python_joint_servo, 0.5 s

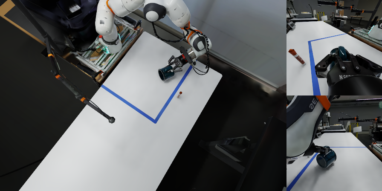R joints 33 52 -10 -88 -29 81 -27, 478 49 113, -45 -82 -36, -88 48 1, 36. Camera 646 -521 1310, -16 24 -96, 82 57 0
arm.servo_j([0.573, 0.903, -0.166, -1.541, -0.506, 1.409, -0.473])
arm.gripper.move(0.036)

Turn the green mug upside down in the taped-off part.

arm.servo_j([0.631, 1.254, -0.217, -1.122, -0.584, 1.024, -0.578])
